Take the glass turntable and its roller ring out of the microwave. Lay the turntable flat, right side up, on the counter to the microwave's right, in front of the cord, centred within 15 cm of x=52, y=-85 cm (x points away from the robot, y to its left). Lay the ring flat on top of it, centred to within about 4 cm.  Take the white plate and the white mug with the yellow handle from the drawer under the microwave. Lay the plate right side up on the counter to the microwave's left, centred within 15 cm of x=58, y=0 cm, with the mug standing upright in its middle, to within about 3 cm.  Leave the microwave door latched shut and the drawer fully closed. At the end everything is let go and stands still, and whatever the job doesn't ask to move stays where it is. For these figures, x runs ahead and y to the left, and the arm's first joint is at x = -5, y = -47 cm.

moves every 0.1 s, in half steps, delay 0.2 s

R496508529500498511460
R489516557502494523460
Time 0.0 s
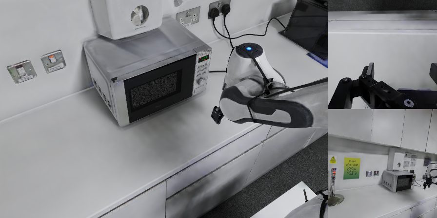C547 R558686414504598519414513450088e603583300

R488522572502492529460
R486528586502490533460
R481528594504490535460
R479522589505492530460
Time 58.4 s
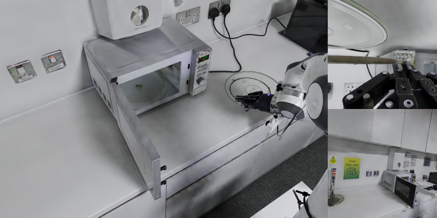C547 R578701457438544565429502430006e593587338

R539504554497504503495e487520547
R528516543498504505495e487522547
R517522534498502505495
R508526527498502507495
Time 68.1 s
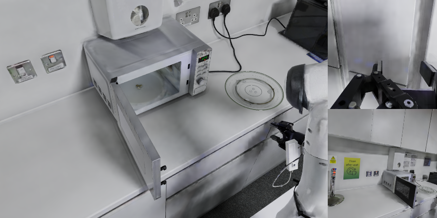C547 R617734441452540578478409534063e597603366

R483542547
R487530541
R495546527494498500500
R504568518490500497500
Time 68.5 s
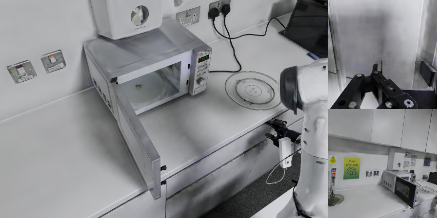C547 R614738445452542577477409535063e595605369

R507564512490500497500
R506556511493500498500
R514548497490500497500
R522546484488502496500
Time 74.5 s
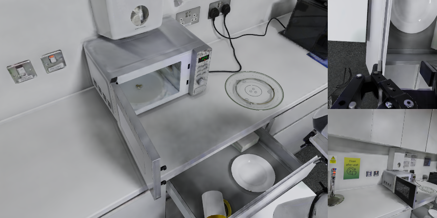C547 R637719397481596522441471575063e611584301

R419452512489486504460
R436460511491490503460
R435456509492490503460
R428452507492488503469
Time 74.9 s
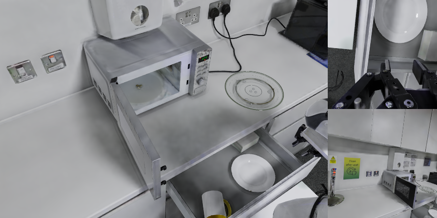C547 R626714399479596519436472571032e610585296

R415448507490486502478
R432456506492490503487
R429454503492490501500
R425452498492490501500
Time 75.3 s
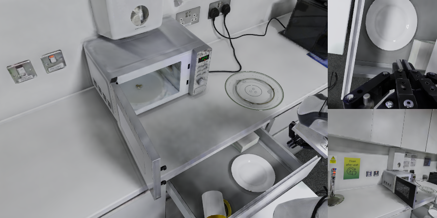C547 R617709401478596516431473567001e608586291

R411448496491488499500
R428456496493492498500
R427454492493492498500
R423454487493492498500
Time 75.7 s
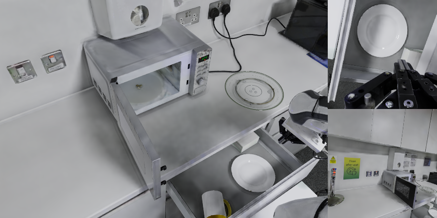C547 R606704401478596514427474563001e608587287

R414450485492490496500
R429458485493492498500
R427456482495492498500
R422454479495492498500
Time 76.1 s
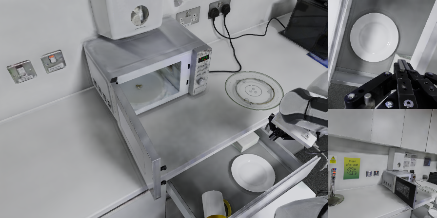C547 R596699400479597513423475559001e608589282

R411450477494492496500
R426458478495494498500
R423456477495494498500
R421454476493492498500
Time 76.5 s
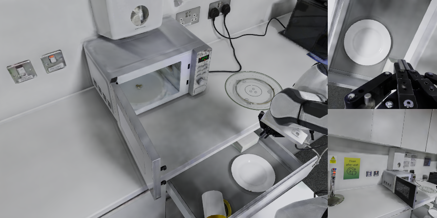C547 R586693399481597513420477555001e609591278

R407450472493492498500
R422456477493494498500
R417452477494494500500
R415450476494492500500
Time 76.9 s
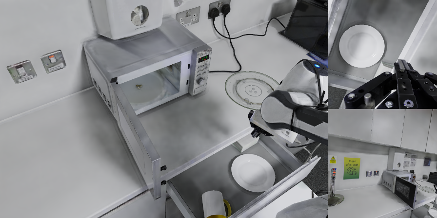C547 R577689396483598513417479551001e610592275

R402444472494490500500
R419454476492494501500
R416452473492494501500
R411452473492492501500
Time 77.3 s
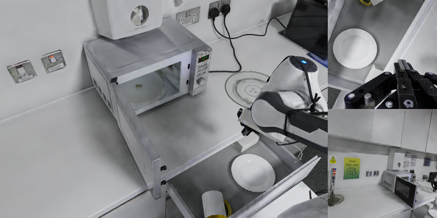C547 R567684394485598514414479547001e611593273

R399448469491490499500
R418456472491492499500
R414456469491492499500
R410454469491492499500
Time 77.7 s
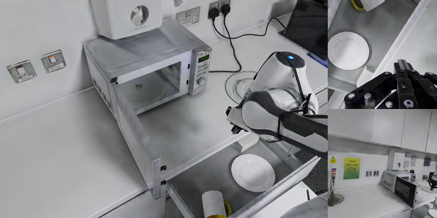C547 R557678392485598515412480542001e612594273

R400450464491490499500
R414460469491492499500
R412462468491492499500e481484524
R409462465491492499500
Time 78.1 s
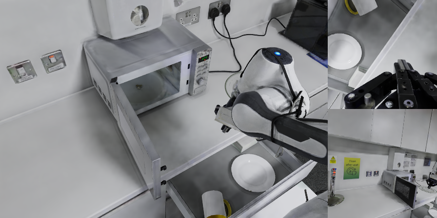C547 R547673389486598517409480537001e612594273

R399456462490490497500
R415464465489492498500
R412464464489492498500
R407462461489492498500
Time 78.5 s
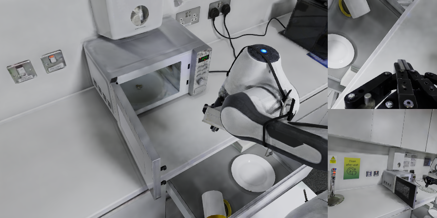C547 R537668386486597518407481532001e611593274

R397458457490492497500
R411466460490494497500
R410466458490492497500
R408464457488492496500
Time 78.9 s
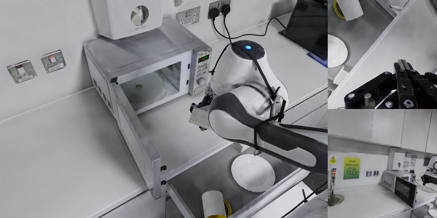C547 R527663383487597520406481528001e610592276

R398460452490490495500
R415468459488494496500
R412468457490492497500
R408466457490492497500
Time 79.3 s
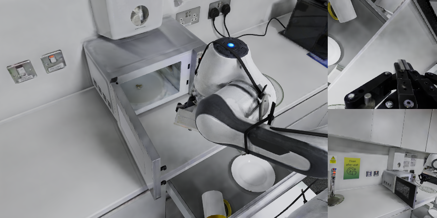C547 R516658379487597521405482524001e608590278

R400462453490490495500
R417470458490492495500
R415470459492492495500
R412470457492490495500
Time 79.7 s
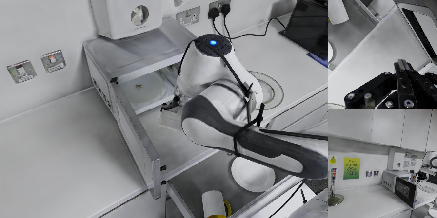C547 R506654376486597522404481519001e605589281

R403466454494488494500
R422472460493492492500
R419474459493492492500
R414474457495492491500
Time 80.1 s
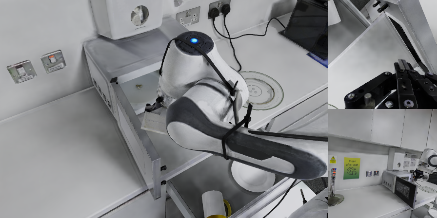C547 R495649372485596523403481514001e602587284

R404470452495490491500
R421476458493492492500
R419482457494492494500
R413488455494490494500
